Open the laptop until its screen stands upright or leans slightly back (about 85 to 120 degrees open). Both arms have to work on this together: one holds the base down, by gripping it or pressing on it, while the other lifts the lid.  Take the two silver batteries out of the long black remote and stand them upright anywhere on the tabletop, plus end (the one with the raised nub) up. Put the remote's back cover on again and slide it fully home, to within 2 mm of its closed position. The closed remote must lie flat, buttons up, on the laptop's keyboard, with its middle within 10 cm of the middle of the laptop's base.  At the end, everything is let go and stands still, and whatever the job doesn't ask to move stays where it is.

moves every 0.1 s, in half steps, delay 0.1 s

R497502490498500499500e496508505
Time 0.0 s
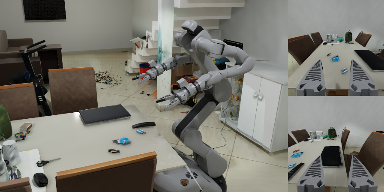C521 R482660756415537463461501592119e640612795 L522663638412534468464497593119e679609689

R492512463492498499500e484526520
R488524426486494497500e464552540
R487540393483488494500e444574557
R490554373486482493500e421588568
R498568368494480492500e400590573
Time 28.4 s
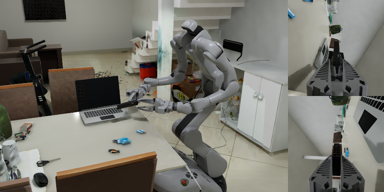C521 R474681691468499405494600501033e576659785 L487678688403502522497400499048e650646672

R489500507492500497490 L494500504
R495500502 L494498504
L496498501
hold
hold
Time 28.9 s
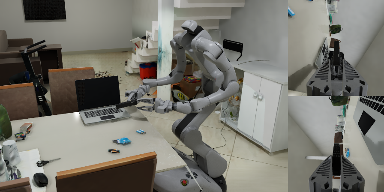C521 R473681692469496405495600497033e573659787 L487678689403503522497400499048e650646673

hold
hold
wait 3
L489496500
L478494503
L482496504
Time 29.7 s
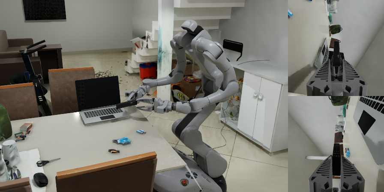C521 R473681692469496405496600497033e573659787 L485678689403503522497400500048e649647673

L483498505
L483502505
L483500505
L485500505
L487502506
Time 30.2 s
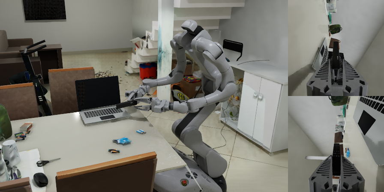C521 R473681692469496405496600497033e573659787 L481677690403502522498400500048e646649673

L492502504
L492502504
L490502503
L490502505
L494502504500500500460
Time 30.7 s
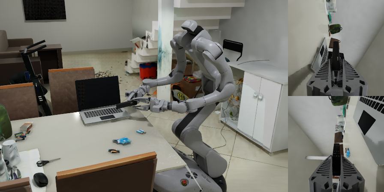C521 R473681692469496405496600497033e573659787 L479677690403502522498400500048e644650673

L497502501500500500460
L499500502500500500466
L499500502500500500466
L500500500500500500466
hold
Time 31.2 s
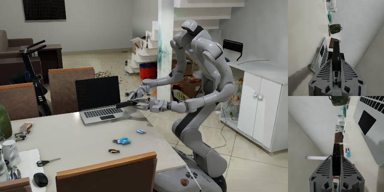C521 R473680692469495405496600497033e573659787 L478678691403502522498400500035e643650673

hold
hold
hold
R500500500501500498514
R500500500501500498512
R500500500500500500511
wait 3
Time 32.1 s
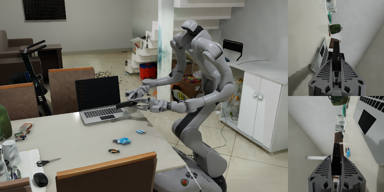C521 R473680691469496405496600497042e573659786 L478678691403503522497400500035e643650673

hold
R501500498
R504500495501500496500
R506500496
R508498496
R507500498e500498517
R507500498499498497460e500498517
R506504500501498498460
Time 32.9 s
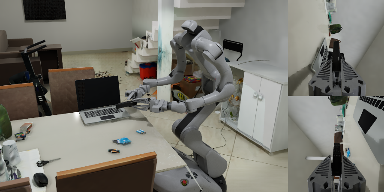C521 R473680691468497405497600497038e574659787 L478678691403502522498400500035e643650673

R504502499500500500467
R505500498500500500467
R505500498500500500467
R503500497
R503500497
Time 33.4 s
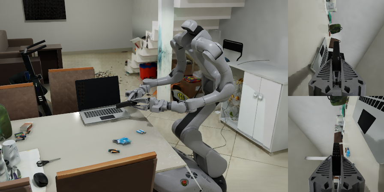C521 R473680691468497405497600498034e574659788 L478678691403502522498400500035e643650673

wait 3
L503500503
L507500505
L511500506
L512498508
L511498510
L509500512
L509500512
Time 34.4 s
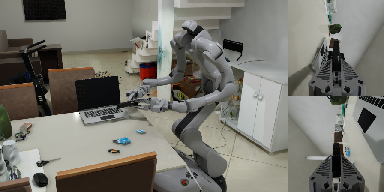C521 R474680690469497405498600497034e574659788 L480678691402503522497400500035e645649674

L507500509
L504500508
L502500505
L502500505
L502500505
L502500505
L501500504
L501500504
hold
L503500499
L506500496
L512498483
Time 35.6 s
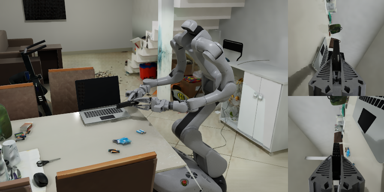C521 R474680690469497405498600497034e574659788 L481678692402502522498400500035e646649674

L516498472
L516500461496502499490
L513504456491504497490
L498510457479508495490
L484510460471510492490
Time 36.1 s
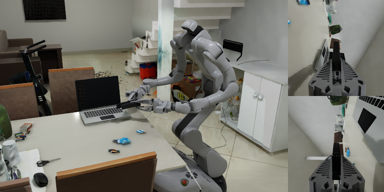C521 R474680690469497405498600497034e574659788 L484678684403505524496400505035e648647668

L474510459465512492490
L469510461463514491490
L467512461460514492490
L469510461460514492490
L471514462463512491490
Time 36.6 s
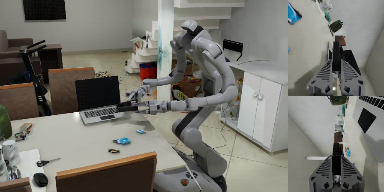C521 R474680690469497405498600497034e574659788 L479682677407521531490407536035e642648654

L472514465463512491490
L474516465460512492490
L474516465460512492490
L475518468461514490490
L473518467461514490490
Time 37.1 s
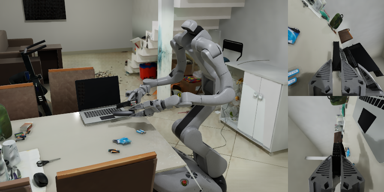C521 R474680690469497405498600497034e574659788 L473688670413539531489425565035e632646641

L475518468460512492490
L477520469462512493490
L478520471462512493490
L478522467460512492490
L479522469461512490490
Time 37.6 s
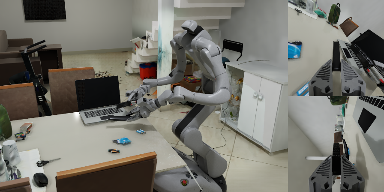C521 R474680690469497405498600497034e574659788 L469695666420554525492449585034e621644631

L479522469461512490490
L480524472462512493490
L484520473468510495490e456492487
L487512476476506496490e467496491
L489510483480504495490
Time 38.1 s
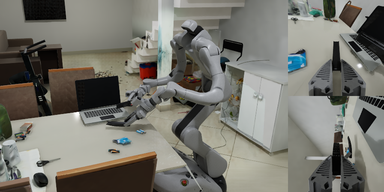C521 R474680690469497405498600497034e574659788 L466704661427567514501480598034e608641625

L489510483482504496490
L490508481486502497490
L491506482488502498490
L493506485488502498490e480486484
L494502487492500499490e486486485
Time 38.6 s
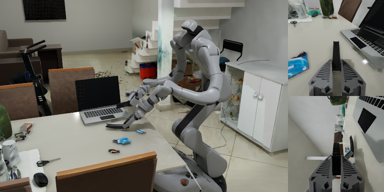C521 R474680690469497405498600497034e574659788 L465708660430571508505493600034e602640623

L490498486491500501490
L491502488490502499490
L490500486492502499490
L492498487
L497496490
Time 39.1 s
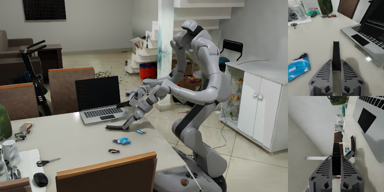C521 R474680690469497405498600497034e574659788 L464709659431572505507500600034e599638621

L498496495
L498496495
L498498495
L498498495
L498498495
L498498495
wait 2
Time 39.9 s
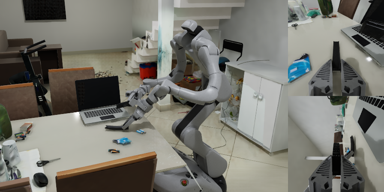C521 R474680690469497405498600497034e574659788 L464709658431572504507500600034e599638621

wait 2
L500504500
L502510501
L501508503
L501508504
L501510503
L501512503
L501508503500500500516
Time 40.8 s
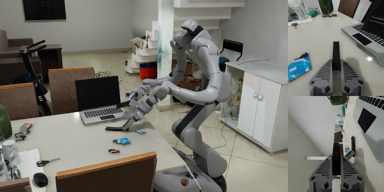C521 R474680690469497405498600497034e574659788 L464711657431573504506500600034e599638621

L501504504500500500516
L501502504502500501515e498494493
L501502504502500501505e498494493
L497498501
L497498503
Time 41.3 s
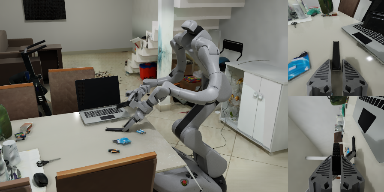C521 R474680690469497405498600497034e574659788 L465712657432573504506500600049e599637620

L497498503
hold
hold
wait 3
L502490501
L504478499
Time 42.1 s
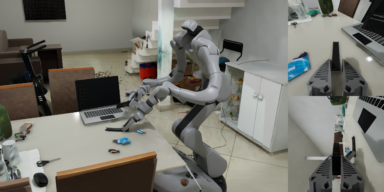C521 R474680690469497405498600497034e574659788 L464712658431572504506500600049e599637620

L509462499495504502500
L515454501494508504500
L518460504488516509471
L516470508485524514471
L513474507481528517486e531438456
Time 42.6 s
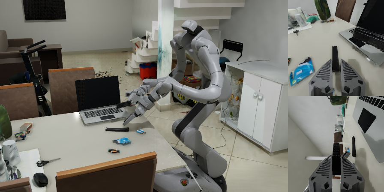C521 R474680690469497405498600497034e574659788 L466701659427568507514505599025e602633616

L511476504481530519500
L510474501481530519500
L513476505481530519500
L514476509481530519500
L515478512481532519500
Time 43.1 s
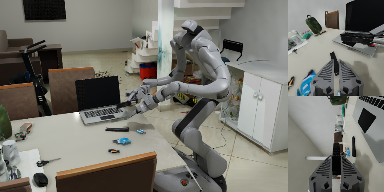C521 R474680690469497405498600497034e574659788 L467695661420558515534523591018e608619608

L515482512481532519500
L516484510481530519500
L517484512481530519500e518478496
L516484514481530519500e518486498
L519490517481530517500
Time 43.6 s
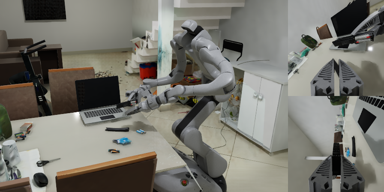C521 R474680690469497405498600497034e574659788 L470688664416546531552548571018e612609604

L516486514481530517500
L516486514481530517500
L516484514481530519500e509504503
L514482515482532521500e511514506
L522494523485530518500
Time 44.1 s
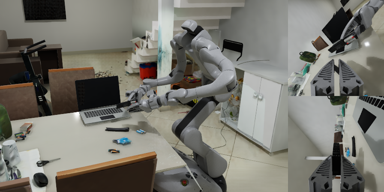C521 R474680690469497405498600497034e574659788 L474683668420538546558568546018e613606604

L518490521483530517500
L514484520481530519500
L512482519480530521500e496520505
L512482519482530521500e494526506
L515486522484530520500
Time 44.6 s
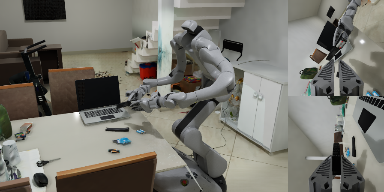C521 R474680690469497405498600497034e574659788 L479680673428534561554582518018e612608604

L515486522483532519500
L514482522482530521500
L514482522482530521500
L515484524482530521500
L513482524482530521500
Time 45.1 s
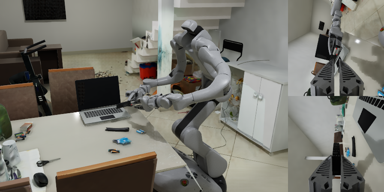C521 R474680690469497405498600497034e574659788 L484678678440533572542590493018e608611604

L512484526483530519500
L512486526483528519500
L505488515491518514500
L499494515495510507500
L496502518496508505500
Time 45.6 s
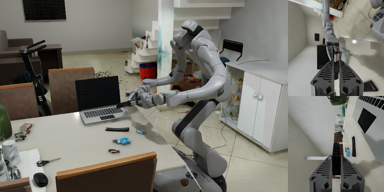C521 R474680690469497405498600497034e574659788 L487676683453536581523593472018e601612604

L496504518494508506500
L497500516496506505500
L498500512
L499502510
L497504509
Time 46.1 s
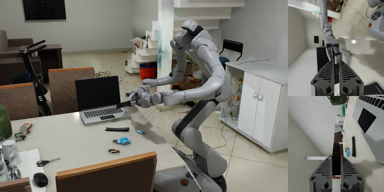C521 R474680690469497405498600497034e574659788 L487676686455536582519593469018e599614605

L494506511
L493508508497502501500
L492506504
L496502501
hold
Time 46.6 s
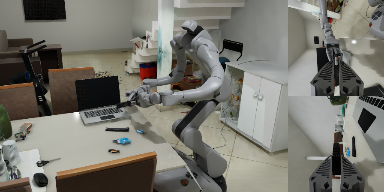C521 R474680690469497405498600497034e574659788 L486677688456536582518593469018e598615606

L500504500
L500504500
L502504501
L502504501
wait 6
L494504506
L492508512
L490504509
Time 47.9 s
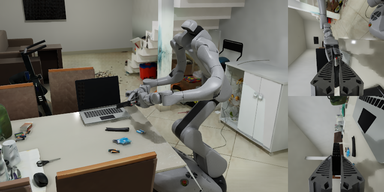C521 R474680690469497405498600497034e574659788 L486678689457537582518593468018e597616606

L489502507
L489504507
L489504507
L489504507
L489504507
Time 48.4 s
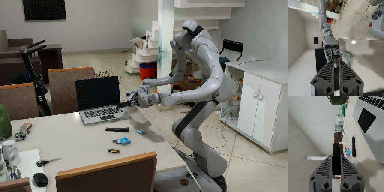C521 R474680690469497405498600497034e574659788 L485679692457537582518593468018e596618607

L489502507
L490502505
L493502502499498502495
L494500500499498502495
L496498501500498500493
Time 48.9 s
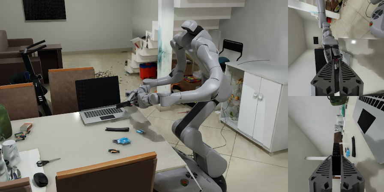C521 R473680691468497405498600498034e574659788 L484680693456537582518593468016e595619607

L496498499500498500494
R503498499 L496496499500498500494
L496498499500498500495
L496498499500500500495
L496498499500500500495
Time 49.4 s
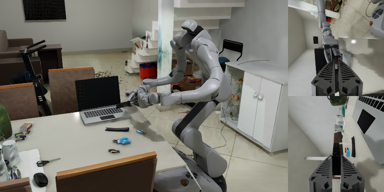C521 R473681691468497405498600498034e574659788 L483680693456537582518593467011e596619607

L496498499500500500507
hold
hold
hold
hold
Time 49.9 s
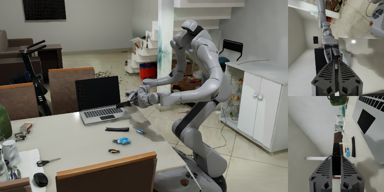C521 R473681691468497405498600498034e574659788 L483680693456537582518593467011e596618607

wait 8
L501498496
L502496494
L507492486
L509490480
L514488473504496499500
L517486470510494497500
L511498474519488490500
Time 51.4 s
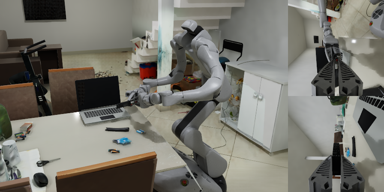C521 R474680691469497405498600497034e574659788 L485678689454536581519593469012e598617606

L502508482526484486500
L498514487531480485500
L493514489531478485500
L495518490531478485500
L495516490531478485500
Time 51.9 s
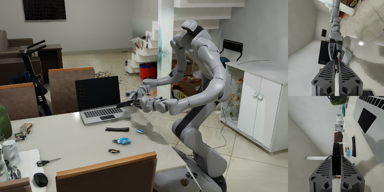C521 R474680691469497405498600497034e574659788 L484678684444522580532595496012e602619608

L494518492533478484500
L494520494533478484500
L494522494531478485500
L496522494531480485500
L495522496531480485500
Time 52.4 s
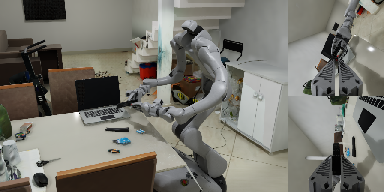C521 R474680691469497405498600497034e574659788 L481681682432510573541588525012e606625611

L493520495531478485500
L493522495533478486500
L496524499533478486500
L494524500531478485500
L493526502531478485500
